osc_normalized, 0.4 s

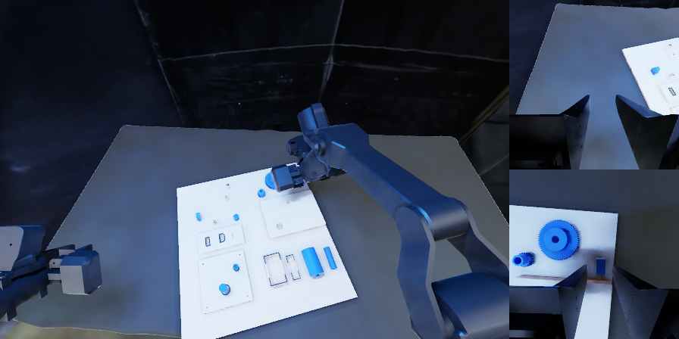R 500 -111 53, 30 11 -95, 34 -94 0, 31. L 259 338 154, 67 2 -75, 4 -100 0, 31. Camera 173 -18 561, 57 7 -82, 6 -100 -4

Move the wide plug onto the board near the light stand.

[-0.004, 0.006, -0.009, -0.001, -0.003, 0.001, 0.28, 0.000, 0.000, 0.000, 0.000, 0.000, 0.000, 0.26]
